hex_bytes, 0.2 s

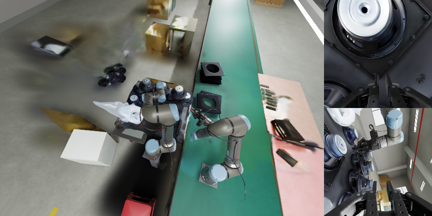R 306 1055 673, -68 0 74, 18 -97 16, 23. L -9 1194 848, 0 100 0, -95 0 -32, 17. Camera 1304, 1 84 55, 100 -1 0

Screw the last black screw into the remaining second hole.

800800800800800800B9F691BD59708017FA3E4CE6
